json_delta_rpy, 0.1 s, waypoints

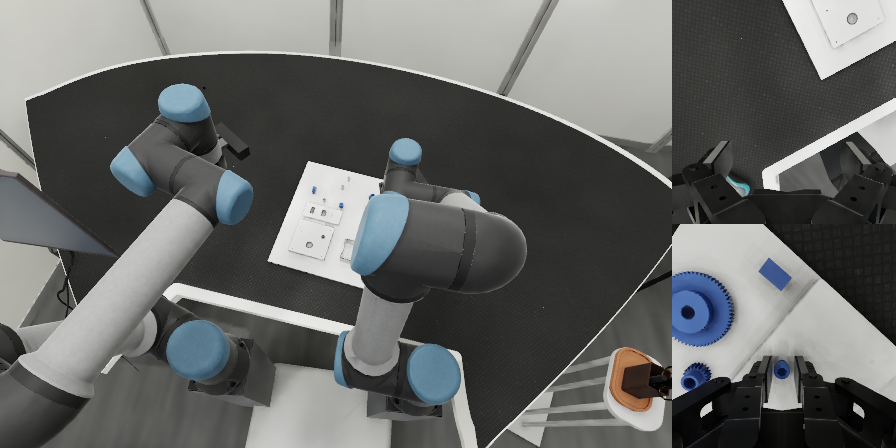R 480 -166 42, 0 0 -100, -87 -49 0, 19. L 326 259 295, -3 2 -100, -64 -77 0, 85. Camera -124 -36 1061, 47 2 -88, 9 -100 2

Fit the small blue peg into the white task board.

{"right": {"position": {"x": 0.3, "y": 0.0, "z": -0.6}, "rotation": {"roll": 0.0, "pitch": -0.2, "yaw": -0.1}, "grip": 0.09}, "left": {"position": {"x": -0.1, "y": 0.0, "z": -0.1}}}
